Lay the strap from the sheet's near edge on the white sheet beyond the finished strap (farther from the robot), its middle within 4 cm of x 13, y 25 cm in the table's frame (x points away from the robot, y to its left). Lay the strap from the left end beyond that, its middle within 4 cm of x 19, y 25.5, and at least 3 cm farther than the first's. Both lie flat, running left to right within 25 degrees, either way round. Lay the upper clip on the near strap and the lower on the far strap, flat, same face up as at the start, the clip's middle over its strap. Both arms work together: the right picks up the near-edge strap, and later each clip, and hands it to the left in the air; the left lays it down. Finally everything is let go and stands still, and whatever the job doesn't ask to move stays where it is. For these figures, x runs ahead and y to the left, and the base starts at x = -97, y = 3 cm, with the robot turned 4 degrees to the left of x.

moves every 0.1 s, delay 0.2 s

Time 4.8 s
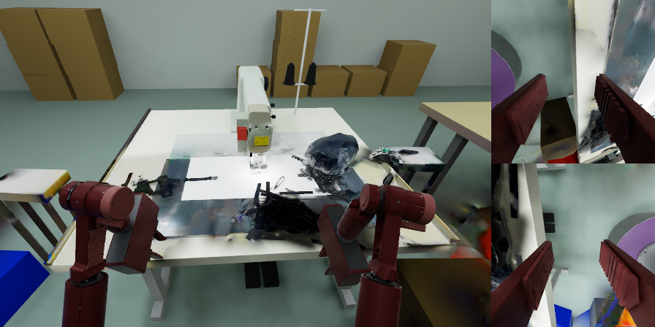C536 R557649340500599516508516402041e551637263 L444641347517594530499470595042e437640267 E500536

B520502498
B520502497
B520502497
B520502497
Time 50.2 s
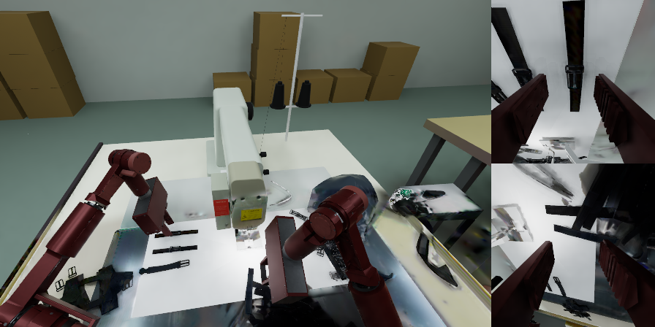C536 R514645329476594524504525403040e581640273 L437660377525597503487500599040e398623294 E500536

L471483489501500492500
L481491493500499495500
L492496497
L498499499
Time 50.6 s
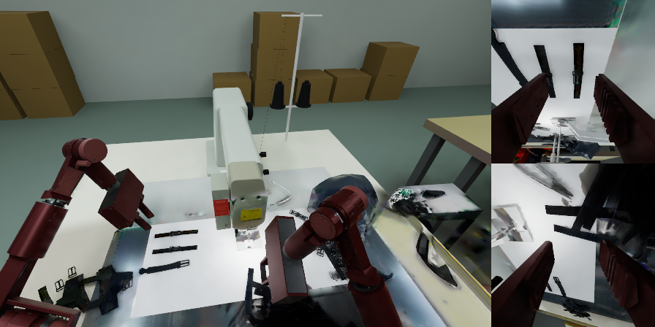C536 R514645329476594524504525403040e581640273 L425649374536593505486500599040e389623292 E500536

hold
hold
hold
hold
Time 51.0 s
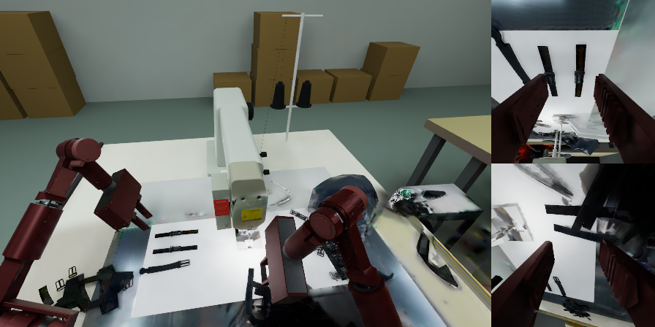C536 R514645329476594524504525403040e581640273 L424648373538593505486500599040e389624291 E500536

hold
hold
hold
hold
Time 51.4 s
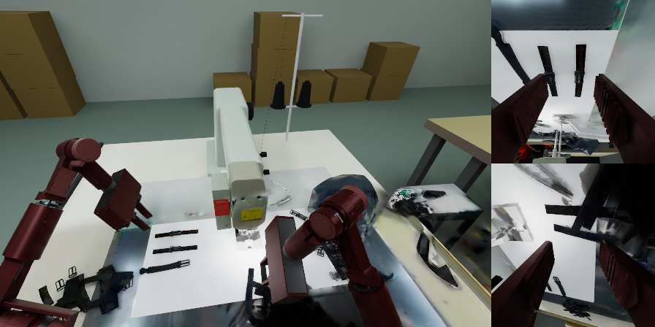C536 R514645329476594524504525403040e581640273 L424648373538593505486500599040e389624291 E500536

hold
hold
hold
hold
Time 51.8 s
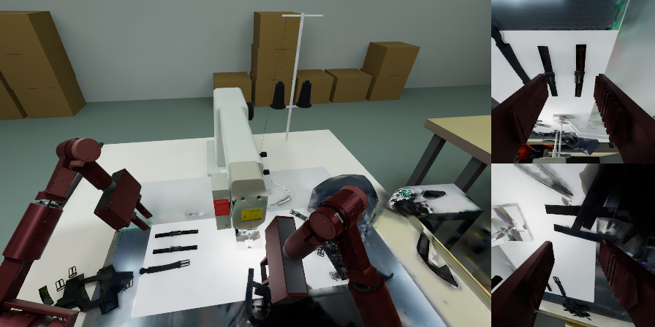C536 R514645329476594524504525403040e581640273 L424648373538593505486500599040e389624291 E500536

hold
hold
hold
hold
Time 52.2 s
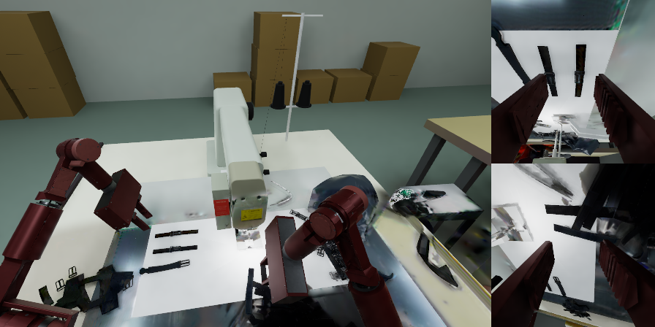C536 R514645329476594524504525403040e581640273 L424648373538593505486500599040e389624291 E500536

done
